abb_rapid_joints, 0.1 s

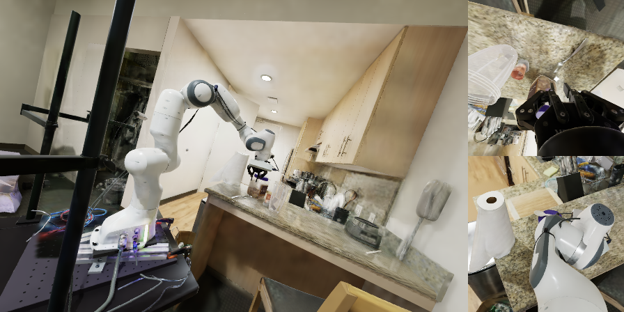R joints -54 -1 44 -119 24 132 -64, 614 -46 153, 32 24 -92, -63 77 -2, 26. Camera -208 -668 344, 68 73 -8, 71 -63 30
MoveAbsJ [-53.8,-1.0,44.2,-118.6,24.4,132.2,-64.4], vmax, fine, tool0;
g_MoveTo 26.3;

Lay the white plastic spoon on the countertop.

MoveAbsJ [-53.4,7.1,44.2,-108.3,18.5,126.4,-68.0], vmax, fine, tool0;
g_MoveTo 26.6;
